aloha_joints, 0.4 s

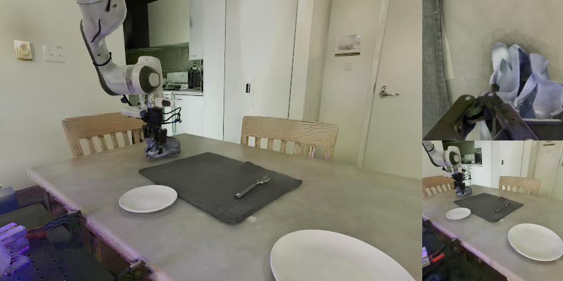R joints 35 44 -5 -99 4 142 32, 579 329 29, 0 -1 -100, 11 99 -1, 55. Camera 30 -423 296, 74 63 -24, 65 -76 0
[0.604, 0.762, -0.094, -1.721, 0.071, 2.485, 0.563, 0.62]

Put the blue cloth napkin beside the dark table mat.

[0.601, 0.759, -0.091, -1.724, 0.092, 2.488, 0.546, 1.00]
